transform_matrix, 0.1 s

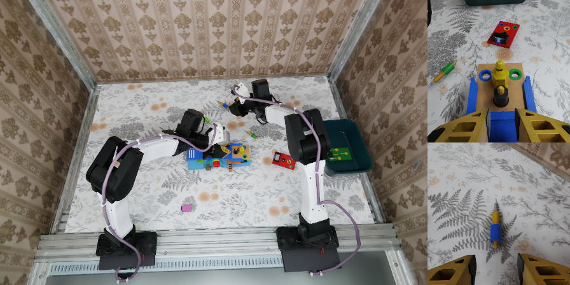R 549 -93 63, 58 58 -58, 72 -69 3, 35. L 309 -51 105, 0 -86 -51, -100 0 0, 21. Camera -138 -9 939, 49 1 -87, -3 -100 -2
right matrix: 0.377 0.724 0.577 0.549 0.437 -0.689 0.579 -0.093 0.816 0.034 -0.576 0.063; gripper: 0.035
left matrix: 0.003 -1.000 0.002 0.309 -0.506 -0.003 -0.863 -0.051 0.863 0.002 -0.506 0.105; gripper: 0.021

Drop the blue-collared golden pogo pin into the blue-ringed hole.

right matrix: 0.405 0.717 0.567 0.553 0.434 -0.697 0.571 -0.087 0.805 0.015 -0.593 0.041
left gripper: 0.020
